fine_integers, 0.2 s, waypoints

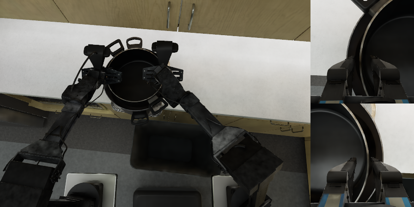R 484 9 253, 40 2 -92, -5 -100 -4, 25. L 499 243 247, 56 0 -83, -6 -100 -3, 25. Camera 181 12 970, 25 3 -97, 1 -100 -3
48362,886,25259,-30475,816,-6355,2488,49890,24252,24742,-29902,1013,-9077,2469

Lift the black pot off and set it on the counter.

48764,389,23754,-30649,841,-6157,2052,50121,24511,23821,-29924,924,-8910,2054
